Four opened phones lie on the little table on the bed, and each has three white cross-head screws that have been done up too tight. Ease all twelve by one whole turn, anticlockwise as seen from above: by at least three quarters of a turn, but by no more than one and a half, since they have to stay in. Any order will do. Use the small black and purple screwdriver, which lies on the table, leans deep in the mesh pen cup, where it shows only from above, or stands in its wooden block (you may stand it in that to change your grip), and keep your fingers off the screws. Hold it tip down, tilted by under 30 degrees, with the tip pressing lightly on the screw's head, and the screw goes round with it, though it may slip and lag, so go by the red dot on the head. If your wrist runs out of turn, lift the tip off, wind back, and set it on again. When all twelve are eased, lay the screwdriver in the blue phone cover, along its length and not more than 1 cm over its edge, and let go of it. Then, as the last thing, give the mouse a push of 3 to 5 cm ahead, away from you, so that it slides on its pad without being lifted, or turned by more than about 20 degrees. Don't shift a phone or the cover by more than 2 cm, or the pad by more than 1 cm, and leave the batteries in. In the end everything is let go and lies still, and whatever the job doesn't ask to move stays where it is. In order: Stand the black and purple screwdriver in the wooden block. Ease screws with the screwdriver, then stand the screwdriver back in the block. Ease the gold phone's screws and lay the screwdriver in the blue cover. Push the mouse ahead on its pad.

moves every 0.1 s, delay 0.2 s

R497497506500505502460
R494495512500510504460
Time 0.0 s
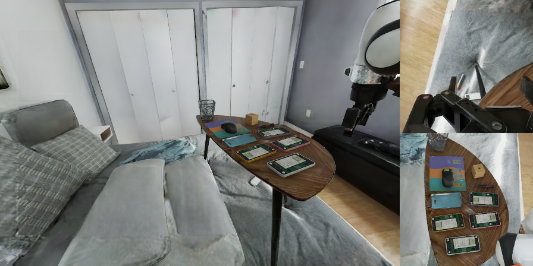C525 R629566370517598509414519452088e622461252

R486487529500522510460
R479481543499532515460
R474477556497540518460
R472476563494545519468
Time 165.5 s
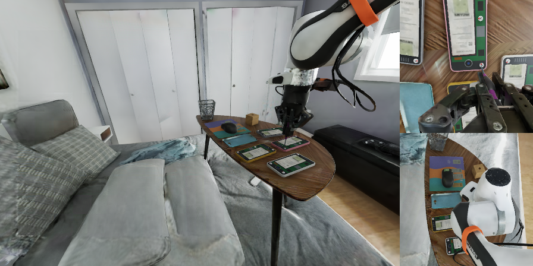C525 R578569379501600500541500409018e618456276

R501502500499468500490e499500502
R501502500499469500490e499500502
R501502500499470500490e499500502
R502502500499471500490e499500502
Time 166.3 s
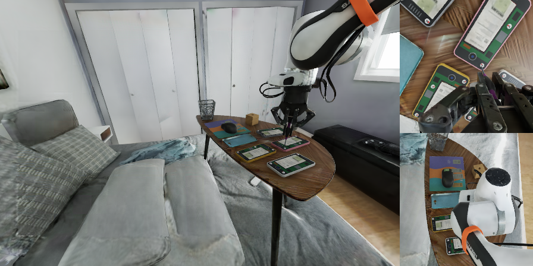C525 R578569379500600501586500448018e618456276

R502502500499476500490e499500502
R502502500499477500490e499500502
R502502500499478500490e499500502
R502502500499480500490e499500502
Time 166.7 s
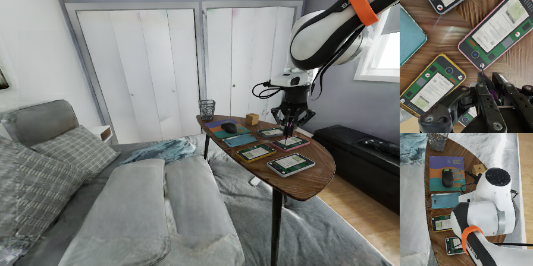C525 R578569379500600501595500470018e618456276

R502502500499481500490e499500502
R502502500499483500490e499500502
R502502500499484500490e499500502
R502502500499485500490e499500502
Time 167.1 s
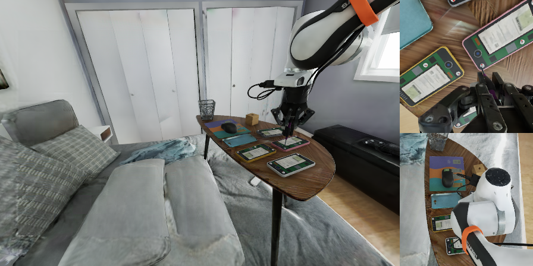C525 R578569379500600501599500488018e618456276

R502502500499487500490e499500502
R502502500499488500490e499500502
R502502500499490500490e499500502
R502502500499491500490e499500502
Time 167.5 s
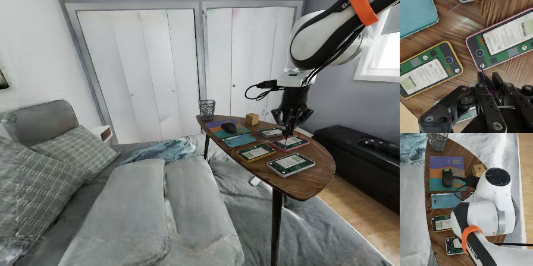C525 R578569379500600501600500500018e618456276

R502502500499493500490e499500502
R502502500499495500490e499500502
R502502500499497500490e499500502
R502502500
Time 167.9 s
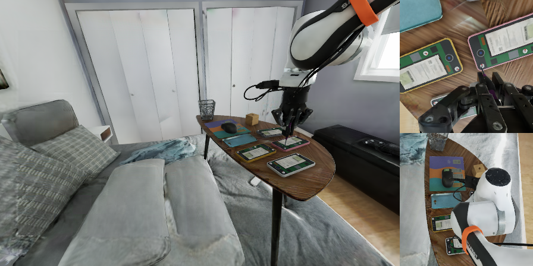C525 R578569379500600500600500506018e618456276

R502502500
R502502500
R502502500
R502502500
R501502500
R501502500
R501502500
R501490500
R501478500
R501473500
R502468500e514501492
R503471497499522500490e512501489
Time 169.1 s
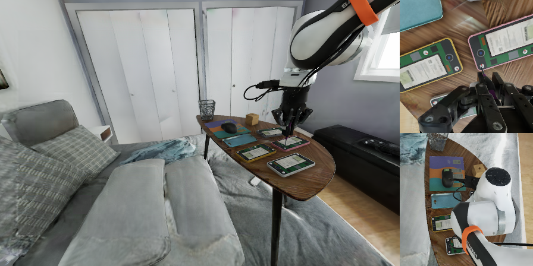C525 R578568379500600500600500507018e619456276

R505476494499546500490
R506481492500565499490
R506484490500574499490
R506486489500578499490
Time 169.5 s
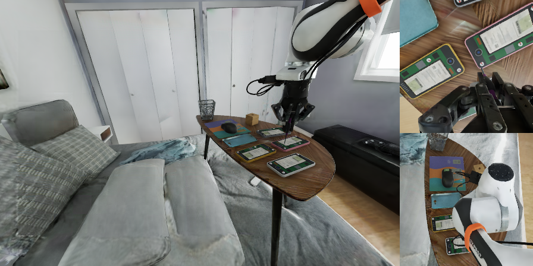C525 R578565379499600500596501473018e619456275

R506487487500580500490
R506487487500581500490
R506487487500581500490
R506488487500582500490
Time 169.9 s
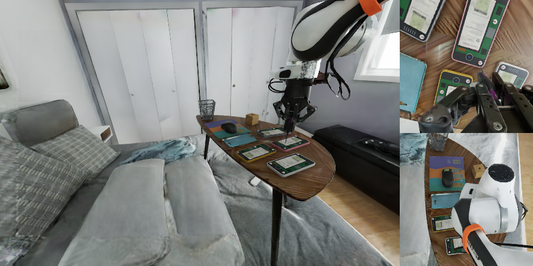C525 R579565378500600500548500412018e617456273

R506488486500582500490
R506489486500582500490
R506489486501581500490
R507489487501581499490
